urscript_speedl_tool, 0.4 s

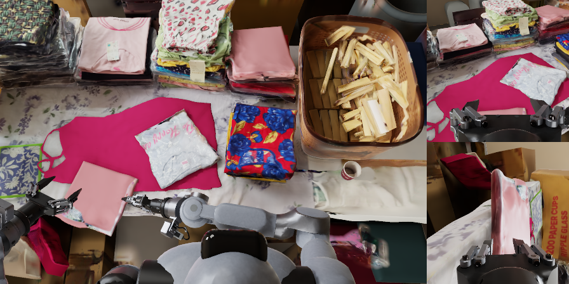R -296 1221 337, -86 45 25, -43 -89 12, 36. L -413 972 320, 33 58 74, 91 0 -40, 90. Camera 1248, 1 91 42, 100 -1 0

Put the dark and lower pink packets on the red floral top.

speedl(in_tool([-0.021, 0.089, -0.123, -0.02, -0.06, 0.04]), a=5) # right
rq_move(39) # right
speedl(in_tool([0.000, 0.000, 0.000, 0.00, 0.00, 0.00]), a=5) # left
rq_move(0) # left
